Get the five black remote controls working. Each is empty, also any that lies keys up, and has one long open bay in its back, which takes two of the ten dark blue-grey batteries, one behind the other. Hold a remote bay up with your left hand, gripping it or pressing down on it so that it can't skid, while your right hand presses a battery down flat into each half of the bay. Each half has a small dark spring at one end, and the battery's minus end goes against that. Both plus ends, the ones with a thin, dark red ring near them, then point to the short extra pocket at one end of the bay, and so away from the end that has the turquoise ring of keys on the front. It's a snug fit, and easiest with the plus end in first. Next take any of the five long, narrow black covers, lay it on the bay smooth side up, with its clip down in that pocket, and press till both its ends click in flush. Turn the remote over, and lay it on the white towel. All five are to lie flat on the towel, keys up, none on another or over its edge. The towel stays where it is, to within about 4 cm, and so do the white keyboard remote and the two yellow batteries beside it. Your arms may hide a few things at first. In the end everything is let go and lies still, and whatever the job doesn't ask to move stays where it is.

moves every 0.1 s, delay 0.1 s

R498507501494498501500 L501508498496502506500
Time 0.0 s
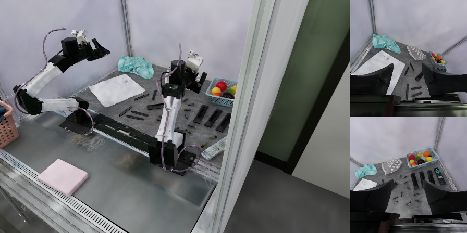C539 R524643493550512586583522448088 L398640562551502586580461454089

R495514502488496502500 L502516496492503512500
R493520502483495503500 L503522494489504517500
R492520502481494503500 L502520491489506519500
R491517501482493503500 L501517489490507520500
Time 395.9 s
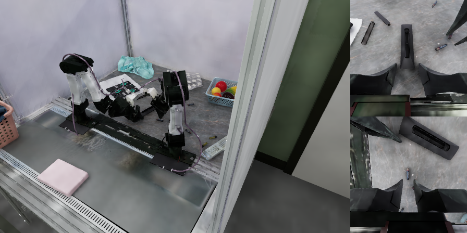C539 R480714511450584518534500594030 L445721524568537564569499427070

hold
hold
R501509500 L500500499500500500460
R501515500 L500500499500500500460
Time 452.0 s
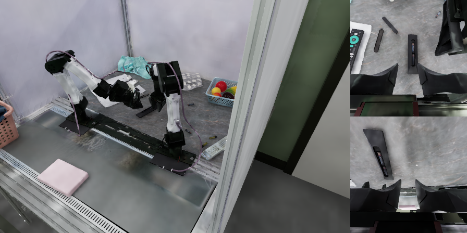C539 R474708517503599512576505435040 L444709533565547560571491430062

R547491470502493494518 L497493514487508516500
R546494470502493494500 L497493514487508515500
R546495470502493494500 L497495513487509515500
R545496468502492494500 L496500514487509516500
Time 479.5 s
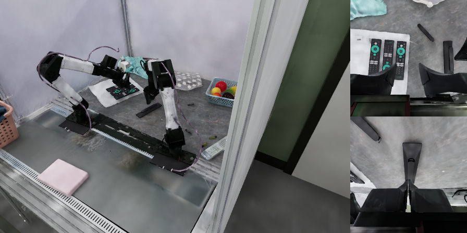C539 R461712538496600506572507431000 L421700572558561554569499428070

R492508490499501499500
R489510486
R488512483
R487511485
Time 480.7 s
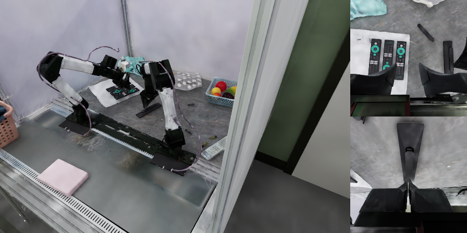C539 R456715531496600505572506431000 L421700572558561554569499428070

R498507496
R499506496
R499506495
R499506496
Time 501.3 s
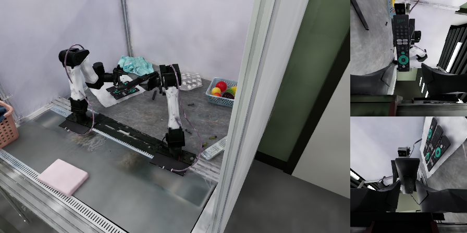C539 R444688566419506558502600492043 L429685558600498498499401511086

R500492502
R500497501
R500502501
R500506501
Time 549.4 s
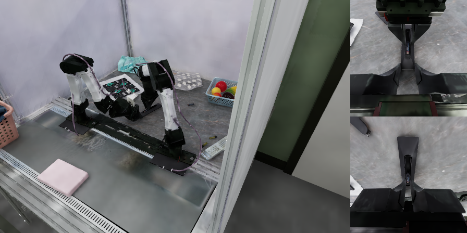C539 R459717532510598515572504430012 L445721524567537565570500428044

R499487505504500502500
R499493504503500501500
hold
R502506501
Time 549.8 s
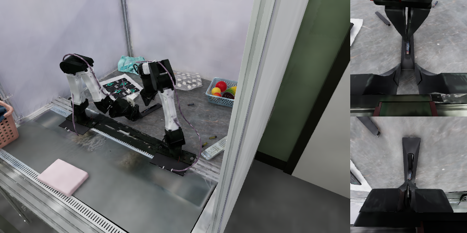C539 R459712533508598520571508431000 L445721524567537565570500428044

R503509501498500499500
R504511502
R505514502497501499500
R506516503496501499500
R507519503496501498500
R505519502496500498500
R504518501496500498500
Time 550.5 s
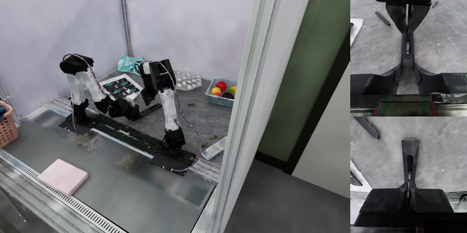C539 R460712534508598520571508430000 L445721524567537565570500428044

R503516500496500499500
R503515501497499499500
R502515501497499499500
R502515500497499499500
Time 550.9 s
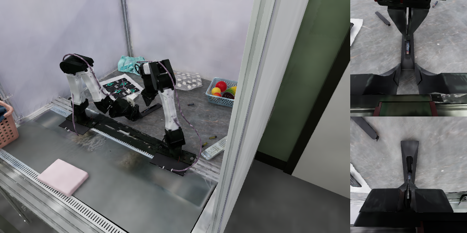C539 R460713534509598519570507429000 L445721524567537565570500428044

R501513500497499499500
R501508501
R500503501
hold
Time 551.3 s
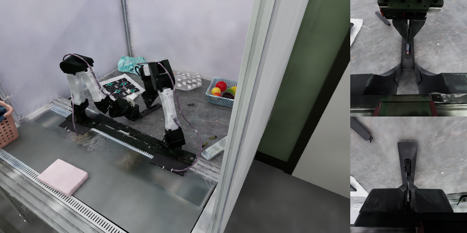C539 R461717534510598516571504430000 L445721524567537565570500428044

R499499501
R499499500
hold
hold
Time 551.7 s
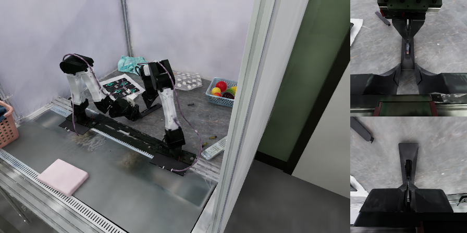C539 R461717534510598516571504430000 L445721524567537565570500428044

hold
R500504498499501499500
R501509497497501499500
R501513496496501498500
R502516496495501498500
R502516496495501498500
R502514495496501498500
R502516495496500498500
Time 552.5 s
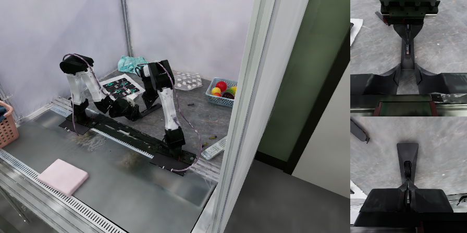C539 R461719534510599514571502430000 L445721524567537565570500428044

R502519494495501498500
R502520494494501498500
R503519493495501498500
R502516494496500498500
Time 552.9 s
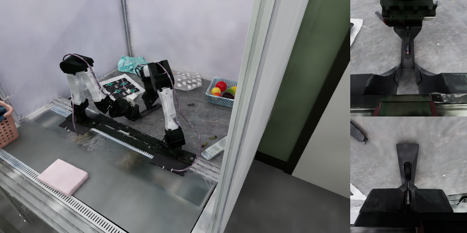C539 R461720534511599513571501430000 L445721524567537565570500428044

R502516494496500498500
R502516494496500498500
R502516494496500498500
R502515494496500498500
R502515494496500498500
R502515494496500498500
R502515494496500498500
R502515494496500498500
R503515494496500498500
R503515494496500498500
R502515494496500498500
R501499497500500500500
R499483501505500502500
R513473505506504503500
R527463509506508505500
R541461511505511506500
R548464509502511506500
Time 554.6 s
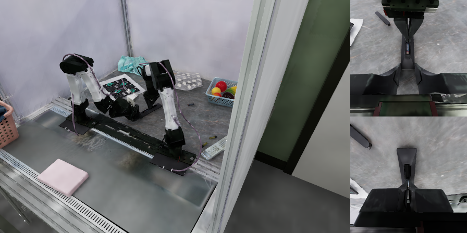C539 R463718535509599514569504428000 L445721524567537565570500428044

R545471505500510505500
R541476501498508505500
R538477502498508505500
R539476503498508505500
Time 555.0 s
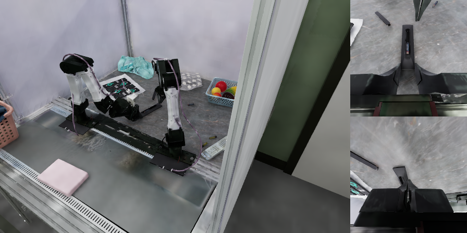C539 R480712540506599513556508418000 L445721524567537565570500428044

R540480504498509505531
R541485503497509505531
R540493501495508505526
R540500500494508505500
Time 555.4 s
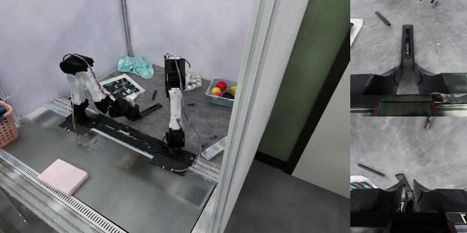C539 R495707544503599513546510412029 L445721524567537565570500428044

R539504500493508506500
R538505500494508506500
R538505502494509506500
R537506502495509505500
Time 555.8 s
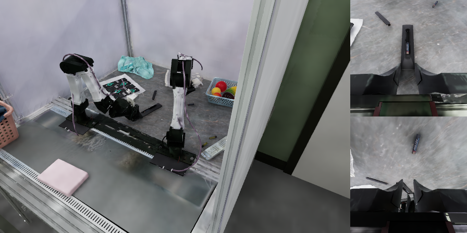C539 R509709547500600509535508407030 L445721524567537565570500428044

R534507501495508505500
R522504498496505504500
R517502498496504504500
R513500498497503504500
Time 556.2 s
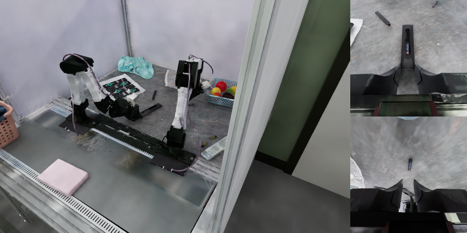C539 R521713548498600506525506403030 L445721524567537565570500428044

R514500500497504504500
R512501498497503503500
R511500496496503503500
R507499495497502503500
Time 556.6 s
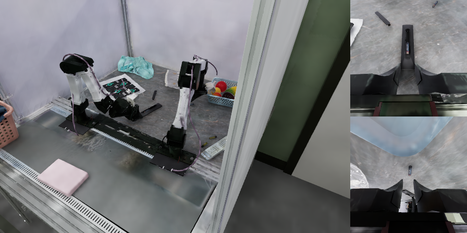C539 R526715550496600505521506402030 L445721524567537565570500428044

R505498496497502503500
R505498496497502503500
R506498497497502502500
R505498496497502502500
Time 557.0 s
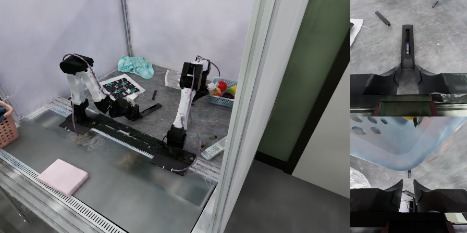C539 R529716551494600504519505402030 L445721524567537565570500428044

R502497495497501502500
R499496494
R498496495
R497496495
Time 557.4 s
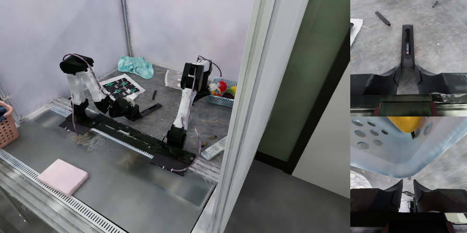C539 R531716551494600503517504402030 L445721524567537565570500428044

R497496495
R497496495
R498496496
R499497497
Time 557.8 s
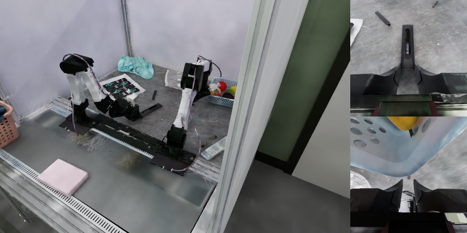C539 R530716550493600502517503402030 L445721524567537565570500428044

R499498499
R500499499
hold
hold
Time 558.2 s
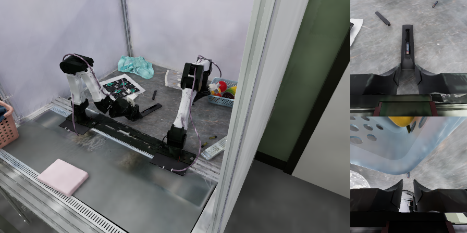C539 R530715549492600501518502402030 L445721524567537565570500428044

hold
R500507501
R500513501
R500518501
R500520500
R500520499
R500519500
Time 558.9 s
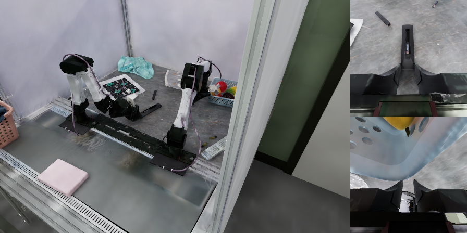C539 R530717549492600501518502402030 L445721524567537565570500428044

R500520499
R499519498
R497520497
R497520496
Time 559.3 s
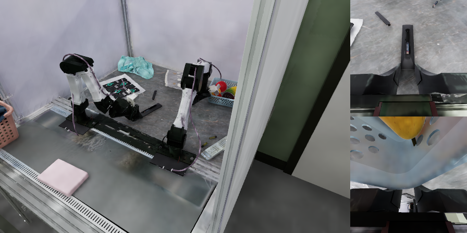C539 R531719551494600503518504402030 L445721524567537565570500428044

R497518495
R496517495
R496516494497501502500
R496516493497501502500
R496516493497501502500
R496516493497501502500
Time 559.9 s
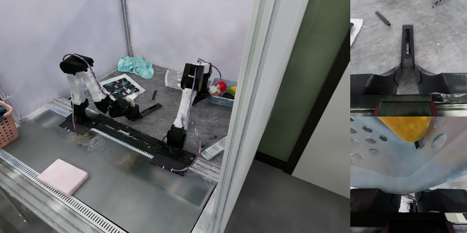C539 R531720551494600504518505402030 L445721524567537565570500428044

R496516493497501502500
R496515493496501502500
R496515492496501502500
R496515492496501502500
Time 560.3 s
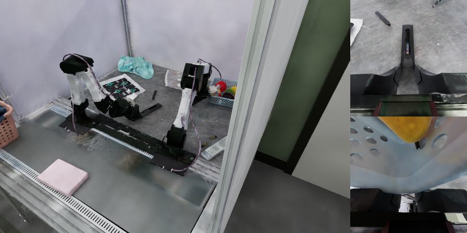C539 R531721551495600505518506402030 L445721524567537565570500428044

R496515492496501502500
R496515492496501502500
R496515492496501502500
R495515492496501503500
R496503495499501501500
R497491497502501500500
R496485494498501501500
R496478493495501503500
R496478493495501503500
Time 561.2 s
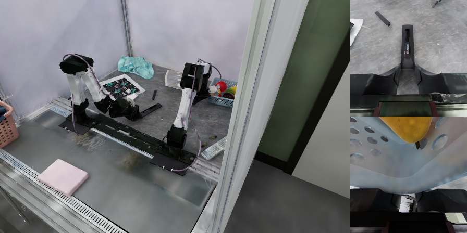C539 R531720551495600505518506402030 L445721524567537565570500428044

R497483495497501502500
R497493494497501501500
R498497495
R499497497
